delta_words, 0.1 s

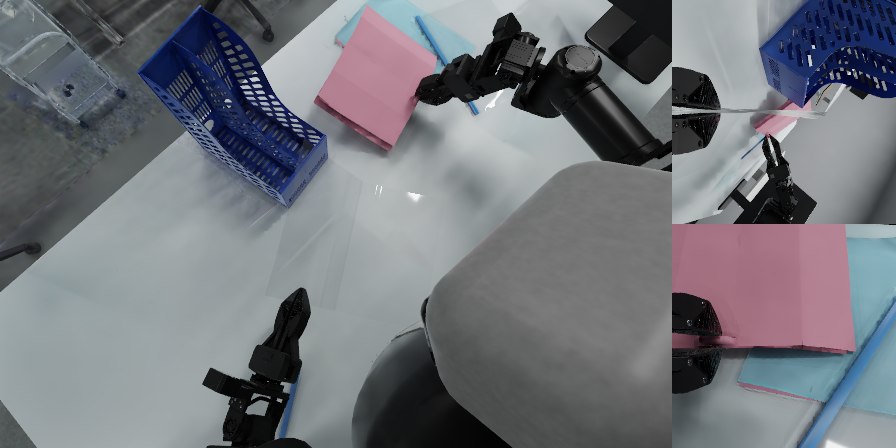R 204 812 502, -49 84 24, 75 54 -38, 10. L -69 757 29, 31 14 94, 80 -58 -18, 1. Camera 860, 0 98 22, 100 0 0

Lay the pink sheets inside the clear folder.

R right 5 up 6 tipaway 1 tipleft 1 close 10 L right 0 tipaway 0 close 1
